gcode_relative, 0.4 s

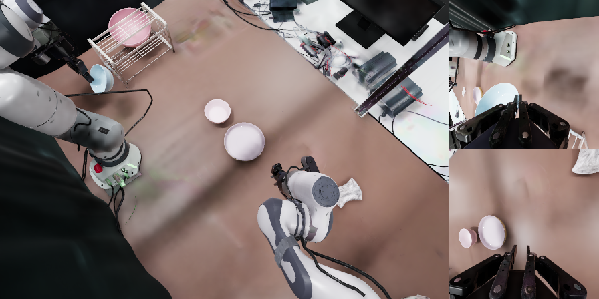R 405 21 148, 7 30 -95, -25 -92 -31, 26. L 99 825 186, 7 -56 -83, -27 79 -56, 6. Camera 139 4 1053, 21 24 -95, 76 -64 0

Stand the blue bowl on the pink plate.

T1 G91 G1 X0.0 Y0.0 Z0.0 A0.0 B0.0 C0.0 S26.3
T2 G91 G1 X34.0 Y-31.0 Z13.3 A-2.9 B1.8 C-8.0 S0.0
